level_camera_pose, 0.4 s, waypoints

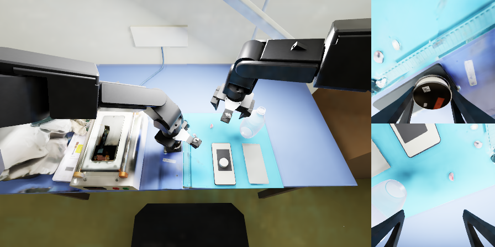R 153 482 331, 0 100 0, -91 0 42, 83. L -39 555 246, 6 100 -3, -52 1 -86, 49. Base. Camera 587, 0 86 50, 100 0 0
R538620333500600500409500542083 L490639311506600497448501414049 B500500500

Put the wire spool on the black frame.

R538620333498600500409499542084 L489640313506600497448501414038
